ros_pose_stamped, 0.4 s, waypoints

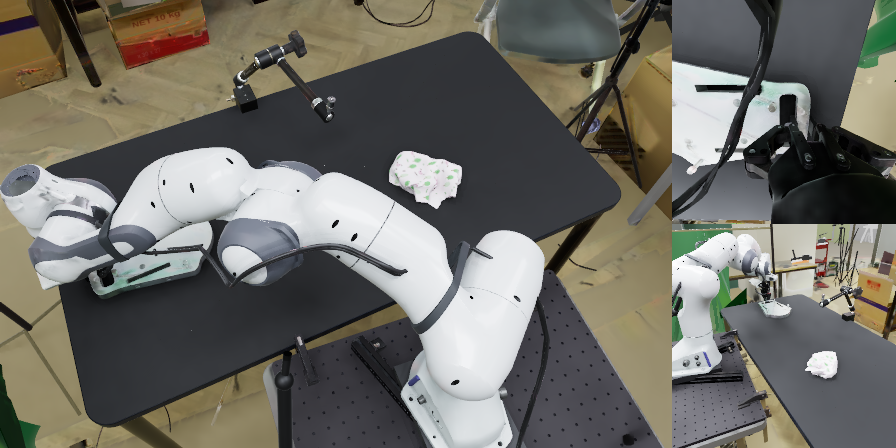R 477 620 16, 0 0 -100, -11 99 0, 22. Camera -218 303 1100, 50 -18 -85, -33 -94 0
pose: {position: {x: 0.4766, y: 0.6202, z: 0.0160}, orientation: {x: -0.056, y: 0.998, z: -0.001, w: 0.001}}
gripper: {position: 0.0218}

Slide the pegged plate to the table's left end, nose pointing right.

pose: {position: {x: 0.4772, y: 0.6209, z: 0.0180}, orientation: {x: -0.057, y: 0.998, z: 0.000, w: 0.003}}
gripper: {position: 0.0037}
